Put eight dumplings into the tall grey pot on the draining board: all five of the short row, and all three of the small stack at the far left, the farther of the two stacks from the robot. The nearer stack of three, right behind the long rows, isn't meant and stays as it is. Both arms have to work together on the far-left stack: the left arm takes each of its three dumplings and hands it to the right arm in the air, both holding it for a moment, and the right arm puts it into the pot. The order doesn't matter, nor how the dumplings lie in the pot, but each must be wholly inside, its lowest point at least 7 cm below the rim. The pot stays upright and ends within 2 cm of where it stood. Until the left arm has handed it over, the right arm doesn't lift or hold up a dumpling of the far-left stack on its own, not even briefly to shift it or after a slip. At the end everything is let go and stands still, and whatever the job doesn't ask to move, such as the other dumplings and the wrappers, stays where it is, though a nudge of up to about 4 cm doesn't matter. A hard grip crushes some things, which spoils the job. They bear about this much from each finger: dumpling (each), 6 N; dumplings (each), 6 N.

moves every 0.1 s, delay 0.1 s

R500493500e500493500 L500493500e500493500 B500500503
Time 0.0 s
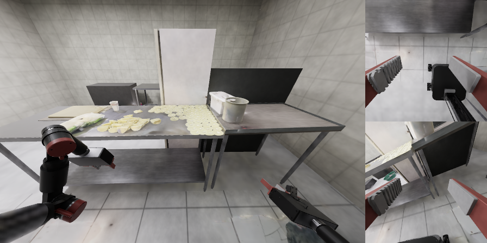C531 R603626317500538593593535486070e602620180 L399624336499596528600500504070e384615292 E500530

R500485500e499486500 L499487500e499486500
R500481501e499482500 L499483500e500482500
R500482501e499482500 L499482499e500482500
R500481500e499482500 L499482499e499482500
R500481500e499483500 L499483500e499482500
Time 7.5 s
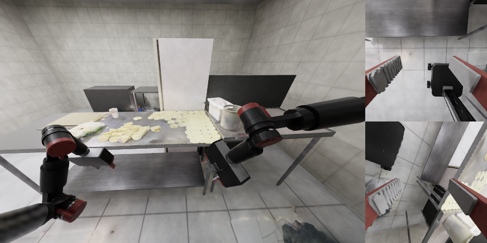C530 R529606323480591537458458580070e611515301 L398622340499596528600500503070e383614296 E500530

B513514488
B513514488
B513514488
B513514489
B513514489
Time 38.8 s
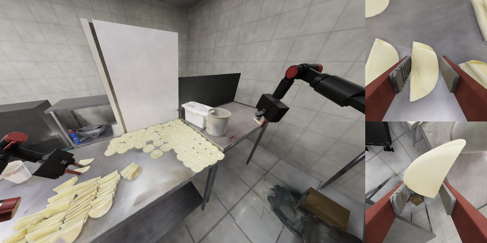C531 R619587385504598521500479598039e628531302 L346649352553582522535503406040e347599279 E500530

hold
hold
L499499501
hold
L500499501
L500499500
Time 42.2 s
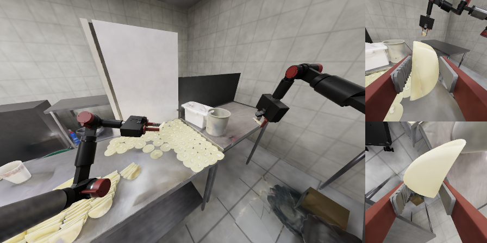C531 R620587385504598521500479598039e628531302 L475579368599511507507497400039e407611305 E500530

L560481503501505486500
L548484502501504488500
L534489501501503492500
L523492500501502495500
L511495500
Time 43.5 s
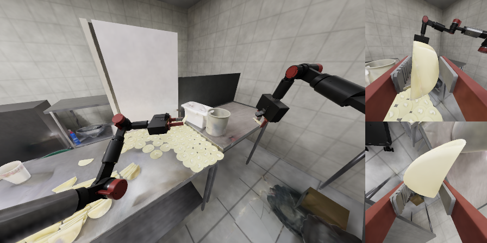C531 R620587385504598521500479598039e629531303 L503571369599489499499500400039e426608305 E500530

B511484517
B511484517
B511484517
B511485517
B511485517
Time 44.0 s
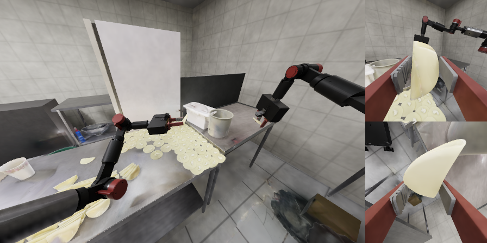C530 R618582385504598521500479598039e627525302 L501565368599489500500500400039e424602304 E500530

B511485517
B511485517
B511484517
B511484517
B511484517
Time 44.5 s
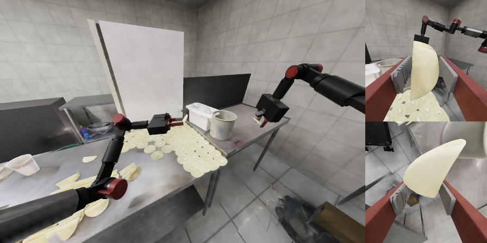C530 R618581389504598521500479598039e627524306 L501564372599489499499500400039e424601308 E500530

B511485517
B511485517
B510485517
B510485517
B510484517
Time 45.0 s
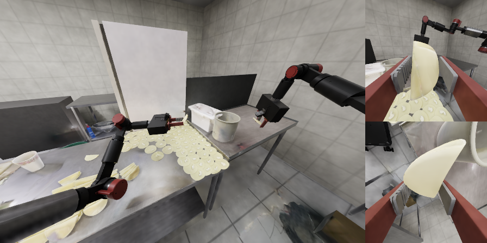C531 R619586383504598521500479598039e628529300 L502570366599489500500500400039e426607302 E500530

B511484517
B511484517
B511484517
B511484518
B511485517
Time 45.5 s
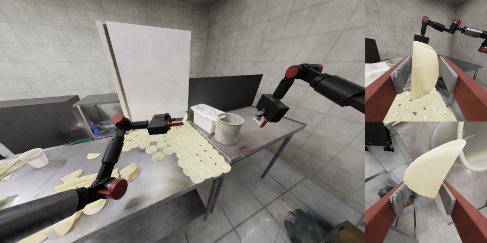C530 R617583384504598521501479598039e625527301 L500567368599489499499500400039e423604305 E500530

B511485517
B511485517
B511484517
B511484517
B511484517
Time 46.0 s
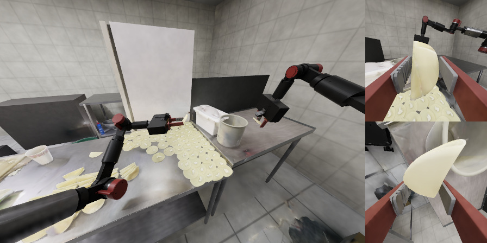C529 R619582382504598521501479598039e628525299 L502565366599489499499500400039e425602302 E500530

B511484517
B511485517
B510485517
B510485517
B510484518
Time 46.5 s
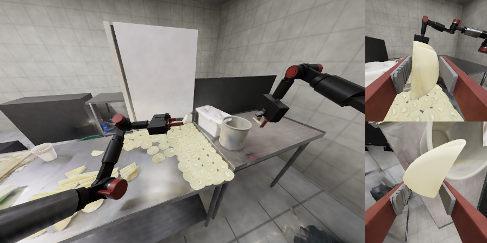C530 R618583382504598521500479598039e627526299 L501566365599489500500500400039e425603301 E500530

B511484518
B511484517
B511484517
B511484517
B511484517
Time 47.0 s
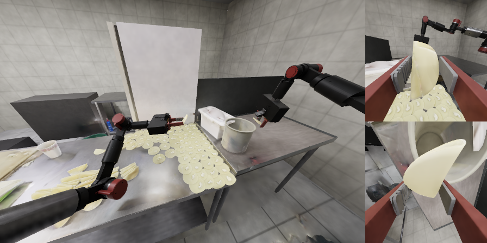C530 R618582385504598521500479598039e627525302 L501566368599489500500500400039e425603303 E500530

B511484517
B511484517
B510485517
B510485517
B510485517
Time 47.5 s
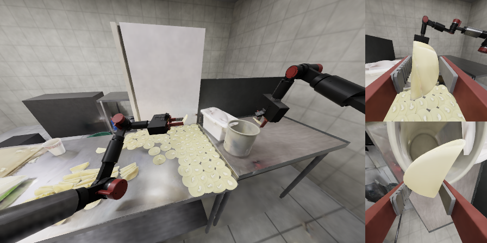C530 R617582385504598521500479598039e626525302 L500566368599489499499500400039e423603304 E500530

B511484517
B511484517
B511484517
B508488513
B505492508
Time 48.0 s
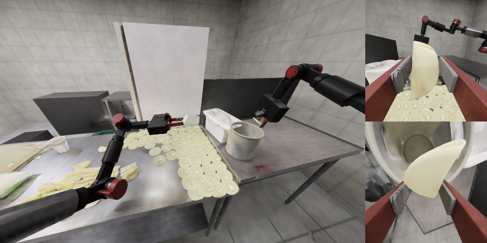C530 R618582387504598521500479598039e627525303 L501565370599489499499500400039e424602306 E500530

hold
hold
hold
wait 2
R497508503
R493517506
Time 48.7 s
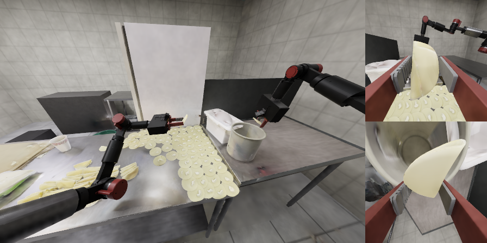C530 R615585385504598521499479598039e625529303 L498568367599489500500500400039e422605303 E500530

R486533511
R481545516
R480551517499500501500
R479553516
R486552511
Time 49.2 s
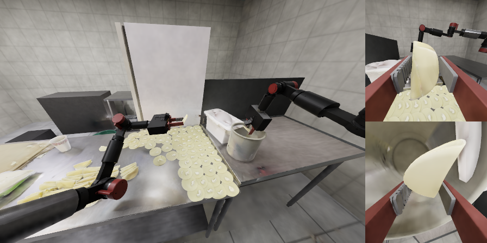C530 R605609393503598521499479598039e621539308 L498568367599489500500500400039e422605303 E500530

R492549506
R498548503
R500549502
R500500500 B500500500
R500500500500500500500
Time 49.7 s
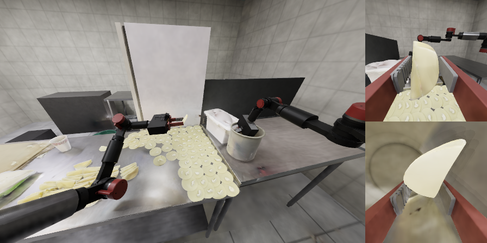C530 R601619396501597523500477597039e619547311 L498568367599489500500500400039e422605303 E500530

R496495511504500502500
R497494504
R500498500
hold
hold
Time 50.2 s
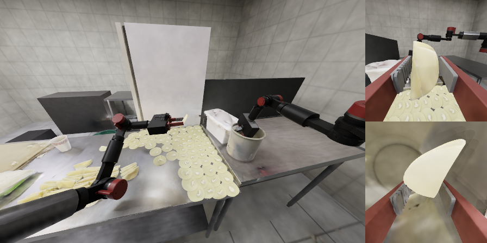C530 R601619398500597525500475597039e619545311 L498568367599489500500500400039e422605303 E500530

R501492496500501500500
R503485492500503500500
R505478490500505501500
R505474487500506501500
R504478490500516503500
R503483493500526506500
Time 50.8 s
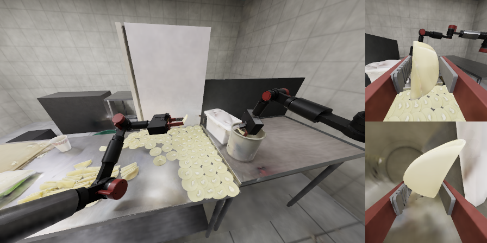C530 R602608394501597525516475595039e623540308 L498568367599489500500500400039e422605303 E500530

R502487494499531507500
R502488494499532507500
R501491495499532507500
R500495496499532507500
R500498498499533507500
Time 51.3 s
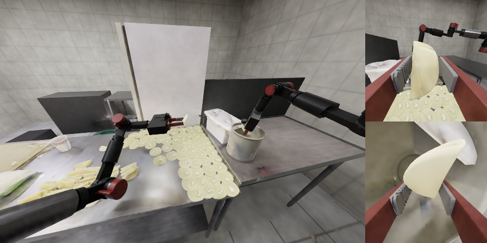C530 R603603391503597522571482568039e622536307 L498568367599489500500500400039e422605303 E500530

R500500499499532507500
R500501499499532507500
R500500499499532507500
R499501499500531507500
R499502499500529507500
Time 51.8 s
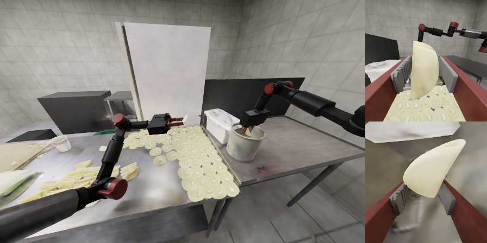C530 R603603390503598519598494518039e619536308 L498568367599489500500500400039e422605303 E500530

R500501500499521505500
R501501500499514503500
R499501500500506501500
hold
hold
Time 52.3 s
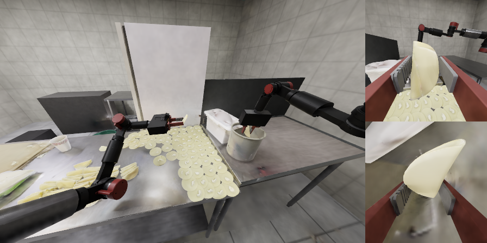C530 R603604390502598518599500489039e619537309 L498568367599489500500500400039e422605303 E500530

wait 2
R500508501
R501516502
R501525502
R501531503499500500500
R501534503
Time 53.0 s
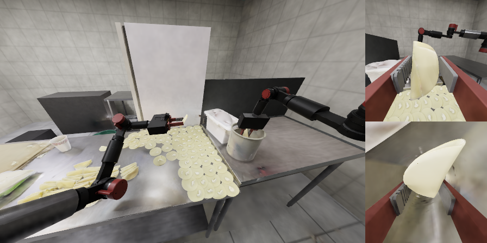C530 R603612391501598518600500490039e619540309 L498568367599489500500500400039e422605303 E500530

R501534503
R501537503
R501540502
R501539502
R501536502
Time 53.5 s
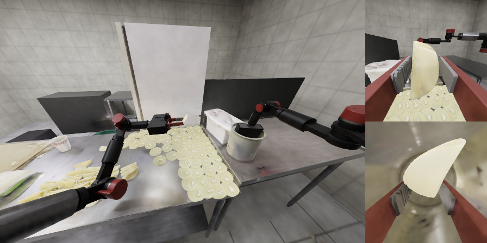C530 R603631393501598517600501490039e619550312 L498568367599489500500500400039e422605303 E500530

R500525501
R499516500
R500508500
R500502500
hold
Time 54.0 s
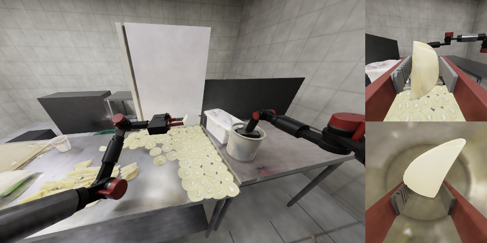C530 R604641393501599517599500490039e619556313 L498568367599489500500500400039e422605303 E500530

hold
hold
R500500500500500500509
R500500500500500500509
R500500500500500500505
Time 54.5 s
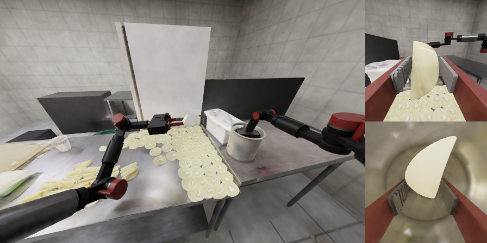C530 R604641393501599517599500490045e619556313 L498568367599489500500500400039e422605303 E500530

hold
hold
hold
R500490499
R500480498
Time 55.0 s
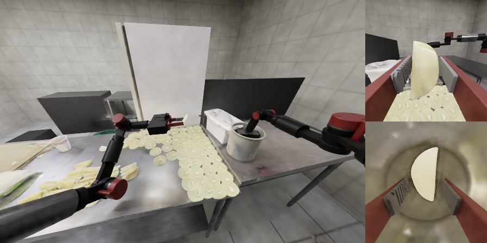C530 R604641393502599517599500490048e619554312 L498568367599489500500500400039e422605303 E500530

R500460497
R500445496
R500436497
R499433496
R497432496503500500500
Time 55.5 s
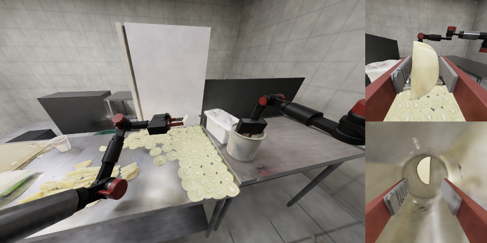C530 R604616391502599517599499490048e620543310 L498568367599489500500500400039e422605303 E500530

R495433496505500500500
R483449494509493505500
R472462492513485509500
R463474489515480513500
R454481488517476516500
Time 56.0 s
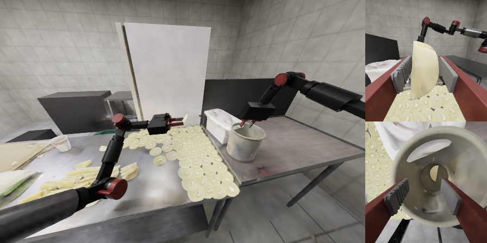C530 R594589388489594531599510506048e629531301 L498568367599489500500500400039e422605303 E500530

R451484488518475516500
R451485487518475516500
R451485487517475516500
R452486487517476517500
R452487487516476517500
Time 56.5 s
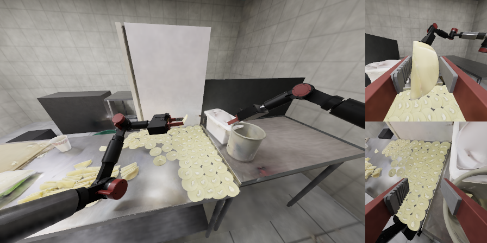C530 R566579381444571543577526558048e647542292 L498568367599489500500500400039e422605303 E500530

R453487487516476516500
R449486486516476516500
R446487485516476516500
R445487485516475517500
R447488486516474517500
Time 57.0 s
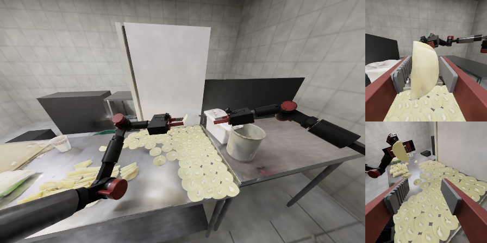C530 R536570372408532522528515595048e642562299 L498568367599489500500500400039e422605303 E500530

R448491487514476515500
R449493488512479513500
R453497492507489508500
R457500495501497502500
R471501498
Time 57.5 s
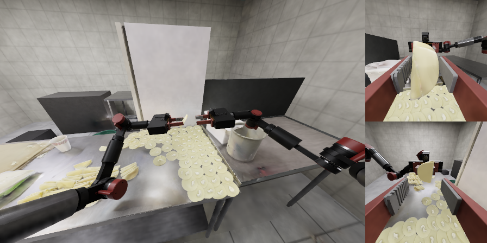C530 R511567367401512498498500600048e623575310 L498568367599489500500500400039e422605303 E500530

R481501499
R491501500
R497499500
hold
hold
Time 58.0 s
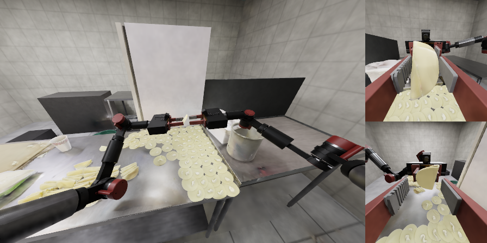C530 R506567367401513498498500600048e618576312 L498568367599489500500500400039e422605303 E500530

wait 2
R495506500
R491512501
R486515502
R483516502500501501500
R482511500
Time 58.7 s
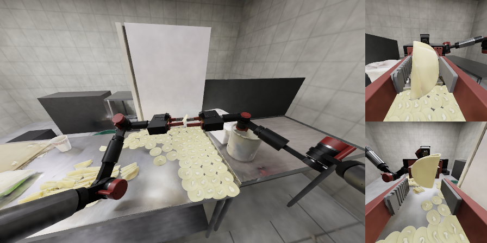C530 R501573368401512499499500600048e615578312 L498568367599489500500500400039e422605303 E500530

R482506500
R484502500
R487501500
R493500500500499500489
R498499500500499500489
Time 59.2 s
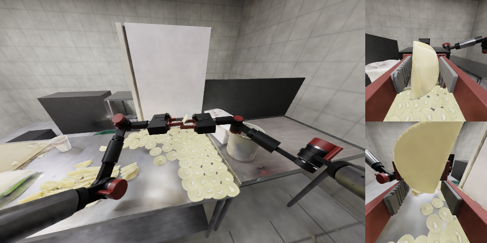C530 R494575367401512498498501600043e611579313 L498568368599489500500500400039e422605303 E500530

R500499500500500500495
hold
hold
hold
hold
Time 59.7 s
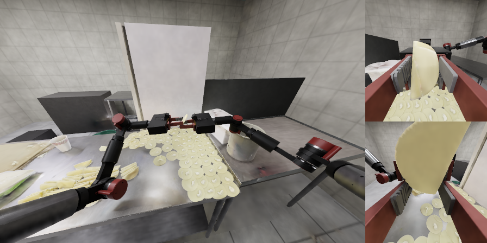C530 R494575367401512498498501600039e610579313 L498568368599489501501500400039e422605303 E500530

hold
hold
hold
R500500500500500500507
R500500500500500500507
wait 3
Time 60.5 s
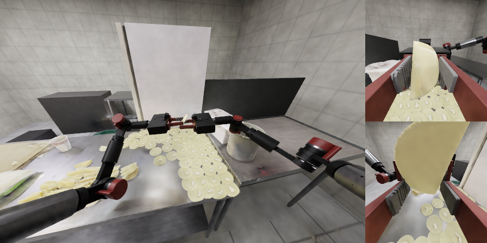C530 R494575367401512498498501600046e610579313 L498568368599489501501500400039e422605303 E500530

hold
R500500500500500500491
R500500500500500500491
R500500500500500500495
hold
hold
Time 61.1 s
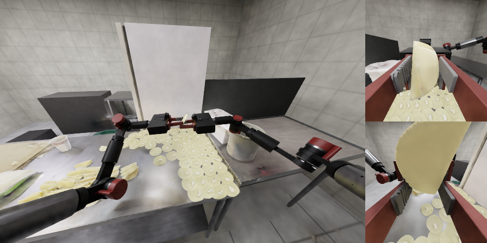C530 R494575367401512498498501600038e610579313 L498568368599489501501500400039e422605303 E500530

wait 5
L500500500500500500520
L500500500500500500520
L500500500500500500512
hold
hold
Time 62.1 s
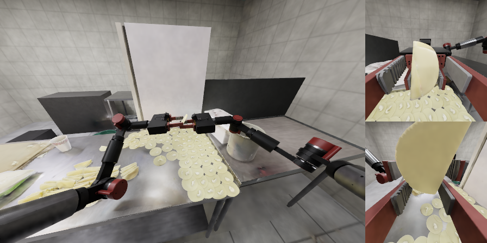C530 R494575367401512498498500600038e612579313 L498568368599489501501500400058e421605303 E500530

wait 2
R510498500 L491501500
R520497500 L482502500
R538498502498504498500 L465505500
R551498505496507496500 L453507500499499501500
R559502511489516490500 L440513500498496510500
R559504513483525485500 L432516498497494519500
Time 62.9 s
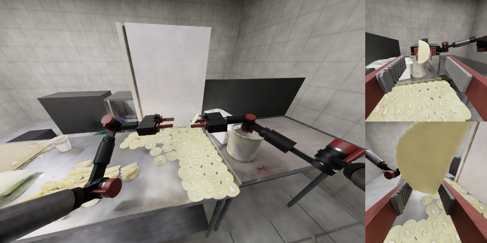C530 R511574369402518506507507599038e624575309 L482570367600492501501499400058e412606303 E500530

R560505515484527483500 L426519498498493522500
R560505515484527483500 L425519498498493523500
R560504515484527483500 L424520497497493523500
R559503515484526483500 L424520496497493522500
R559504514483526483500 L425522496497493522500
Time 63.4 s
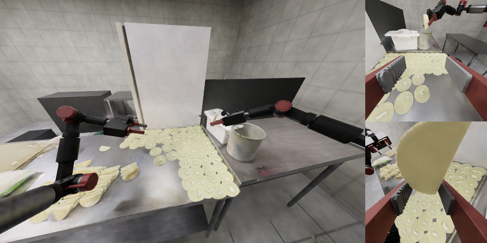C530 R542578377425554539559528576038e644549296 L443581365594532512514496401058e386602303 E500530

R559504514483526482500 L425523495498494521500
R561504513483526482500 L425524493498495516500
R563506512483526483500 L426525492498496512500
R566507512483525484500 L427527492498497510500e470491485
R565508512483524484500 L430527492498497509500e473491485
